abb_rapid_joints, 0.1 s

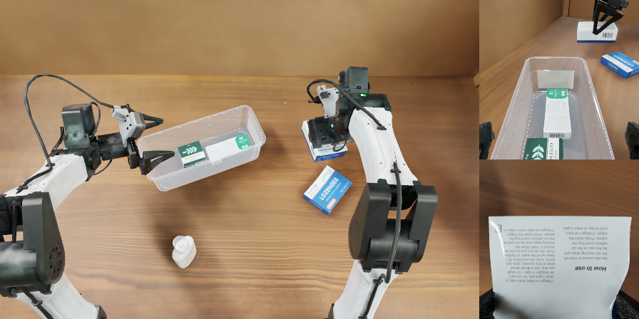R joints -3 114 97 -54 -7 -15, 459 -258 127, 33 10 -94, 22 -97 -3, 67. L joints 4 106 64 0 70 39, 424 132 174, 35 -91 -23, -93 -36 2, 92. Camera -17 -37 903, 47 -1 -88, 0 -100 1
T_ROB_R: MoveAbsJ [-2.9,114.3,97.4,-53.8,-7.0,-14.9], vmax, fine, tool0;
T_ROB_R: g_MoveTo 67.0;
T_ROB_L: MoveAbsJ [4.3,105.5,63.9,0.2,69.8,39.4], vmax, fine, tool0;
T_ROB_L: g_MoveTo 91.6;

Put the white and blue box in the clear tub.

T_ROB_R: MoveAbsJ [1.4,112.6,102.1,-55.4,-5.7,-11.2], vmax, fine, tool0;
T_ROB_R: g_MoveTo 61.7;
T_ROB_L: g_MoveTo 92.5;
